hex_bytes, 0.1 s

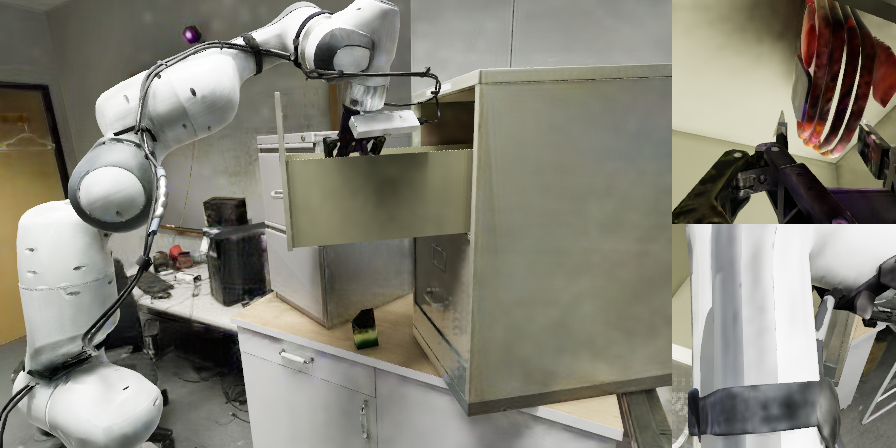R 26 83 827, -17 88 45, -91 4 -41, 55. Camera 659, -1 23 97, 100 5 0

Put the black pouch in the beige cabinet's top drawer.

7F47EF7C880480B8005DA
